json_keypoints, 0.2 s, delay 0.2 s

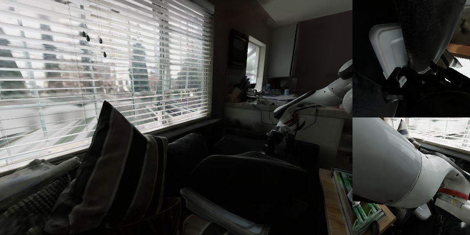R 377 -323 410, 24 80 -54, 4 55 83, 69. Camera 218 712 858, 66 -72 -22, -74 -67 -2
{"arm": {"points": [348.3, -419.7, 475.2, 375.1, -347.6, 373.0, 379.0, -298.8, 447.0]}}

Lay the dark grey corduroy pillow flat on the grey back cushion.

{"arm": {"points": [355.6, -389.6, 445.0, 384.4, -318.1, 343.0, 389.6, -269.6, 416.8]}}
